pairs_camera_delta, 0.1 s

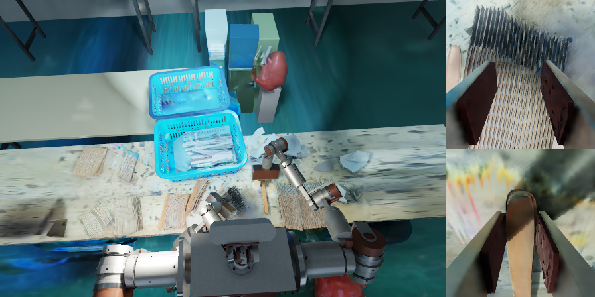R 236 209 1472, 2 67 74, 100 -3 0, 20. L 33 291 1343, 37 9 93, 74 57 -35, 31. Camera 1402, -2 -51 -86

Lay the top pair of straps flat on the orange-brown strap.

R: position x=+0 y=+2 z=+1 rotation rx=+0.0 ry=+0.4 rz=-0.2 grip=+16 | L: position x=+0 y=+0 z=+0 grip=-1
